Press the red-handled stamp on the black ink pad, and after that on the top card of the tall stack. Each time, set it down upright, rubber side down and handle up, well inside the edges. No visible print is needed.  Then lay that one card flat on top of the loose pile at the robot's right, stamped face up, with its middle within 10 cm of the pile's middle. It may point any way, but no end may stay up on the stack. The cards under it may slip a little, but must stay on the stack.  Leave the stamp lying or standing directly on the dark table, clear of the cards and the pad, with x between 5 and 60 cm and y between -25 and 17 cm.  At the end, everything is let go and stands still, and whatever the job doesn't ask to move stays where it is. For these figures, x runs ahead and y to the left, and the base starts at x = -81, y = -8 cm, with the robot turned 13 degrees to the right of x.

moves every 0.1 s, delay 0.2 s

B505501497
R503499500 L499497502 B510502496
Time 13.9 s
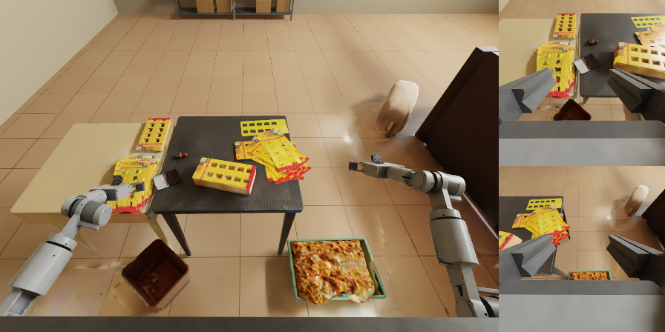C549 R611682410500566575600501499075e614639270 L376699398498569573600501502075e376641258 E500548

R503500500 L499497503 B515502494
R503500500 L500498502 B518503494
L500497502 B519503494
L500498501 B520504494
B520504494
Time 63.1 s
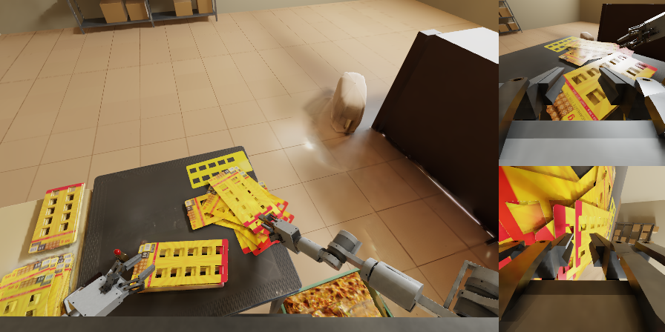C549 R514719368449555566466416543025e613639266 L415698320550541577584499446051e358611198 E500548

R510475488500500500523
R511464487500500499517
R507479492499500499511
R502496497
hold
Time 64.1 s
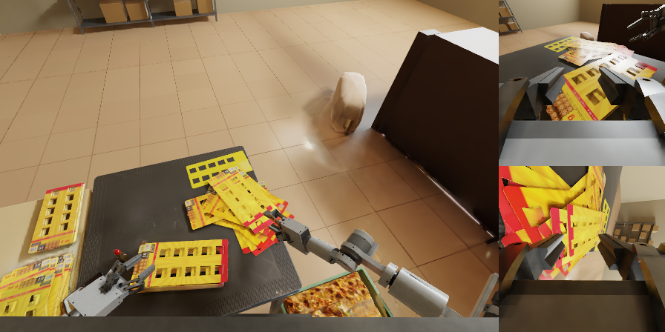C549 R519706362449555566466417544051e621638260 L415698320550541577584499446051e358611198 E500548

hold
hold
hold
hold
hold
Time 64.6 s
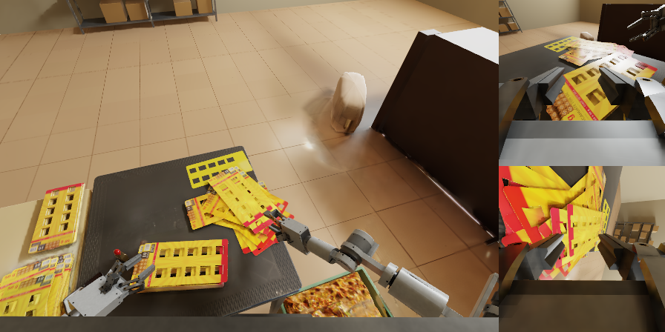C549 R519706362449555566466417544051e621638260 L415698320550541577584499446051e358611198 E500548

hold
hold
hold
hold
hold
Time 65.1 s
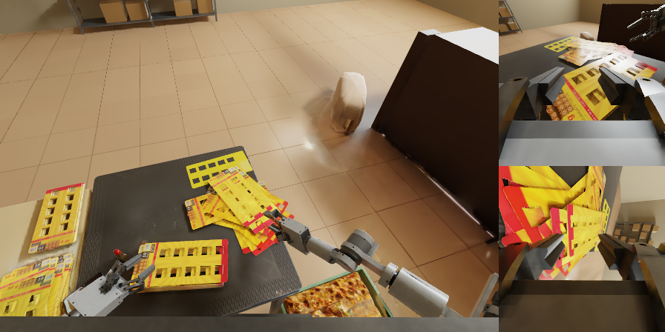C549 R519706362449555566466417544051e621638260 L415698320550541577584499446051e358611198 E500548

done
